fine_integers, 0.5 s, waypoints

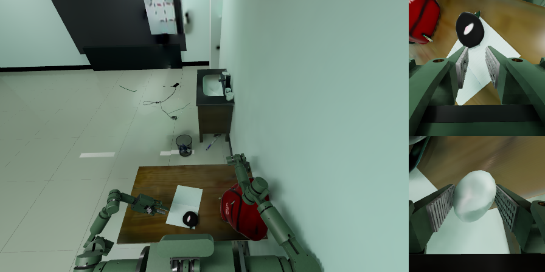R 685 -364 67, 30 -17 -94, 43 90 -2, 53. L 344 211 153, 0 -64 -77, -50 66 -56, 24. Camera -53 -62 1267, 69 0 -72, -2 -100 -2
68532,-36427,6688,6155,27283,-1433,5297,34436,21108,15342,7300,-27017,9834,2427

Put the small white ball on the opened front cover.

69492,-35796,13591,6196,27314,-1461,4793,34448,21118,15341,7307,-27017,9832,2585
